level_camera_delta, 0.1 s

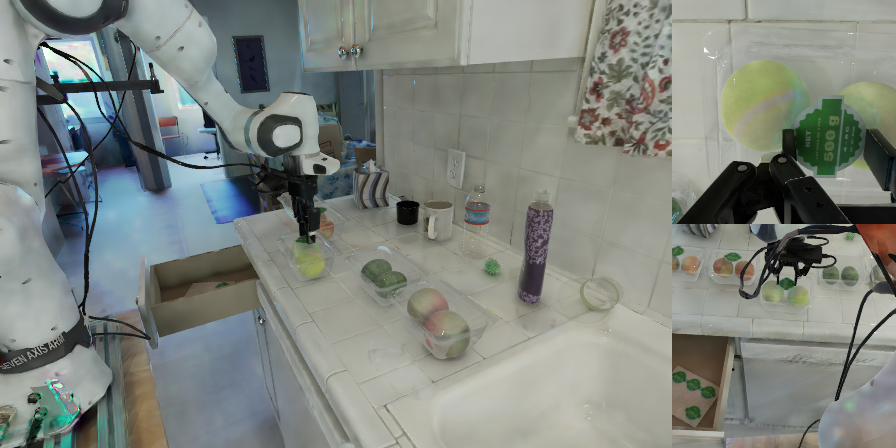R -97 396 883, -1 100 0, -43 0 91, 49. Camera 489, -2 38 92, 100 6 0

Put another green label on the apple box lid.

R501504499500500500514
